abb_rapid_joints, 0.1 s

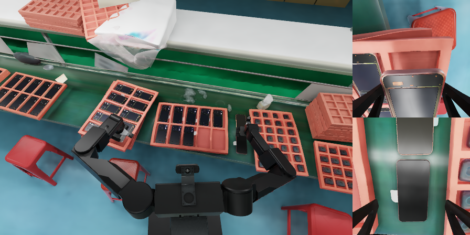R joints -39 55 47 -82 -67 -28 70, 470 -437 99, 23 -5 -97, -18 -98 0, 97. L joints 84 -51 -100 72 -14 -74 9, 473 418 142, 4 8 -100, -90 43 0, 77. Camera -149 40 1312, 54 0 -84, -3 -100 -2
T_ROB_R: MoveAbsJ [-38.6,55.0,47.0,-82.1,-66.8,-28.2,70.0], vmax, fine, tool0;
T_ROB_R: g_MoveTo 96.6;
T_ROB_L: MoveAbsJ [83.9,-51.2,-100.2,72.4,-13.6,-74.2,8.6], vmax, fine, tool0;
T_ROB_L: g_MoveTo 76.6;

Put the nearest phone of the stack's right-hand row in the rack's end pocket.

T_ROB_R: MoveAbsJ [-40.9,54.2,46.6,-86.2,-66.8,-33.4,72.7], vmax, fine, tool0;
T_ROB_R: g_MoveTo 98.9;
T_ROB_L: MoveAbsJ [85.7,-49.3,-102.7,77.3,-17.8,-74.4,9.9], vmax, fine, tool0;
T_ROB_L: g_MoveTo 36.3;
